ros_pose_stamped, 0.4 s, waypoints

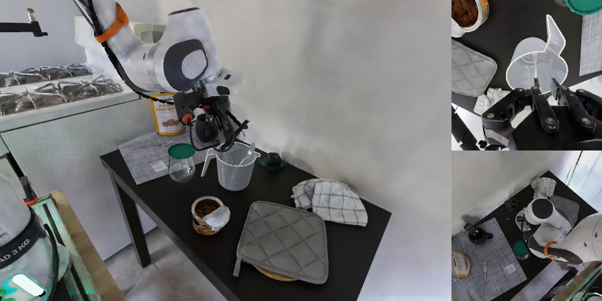R 524 -45 172, 33 -9 -94, 48 87 8, 26. Camera 104 -442 507, 60 58 -54, 71 -70 3
pose: {position: {x: 0.5244, y: -0.0451, z: 0.1722}, orientation: {x: 0.253, y: 0.952, z: -0.002, w: 0.173}}
gripper: {position: 0.0264}

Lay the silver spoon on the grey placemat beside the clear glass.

pose: {position: {x: 0.5384, y: -0.0572, z: 0.1605}, orientation: {x: 0.249, y: 0.950, z: 0.001, w: 0.188}}
gripper: {position: 0.0265}
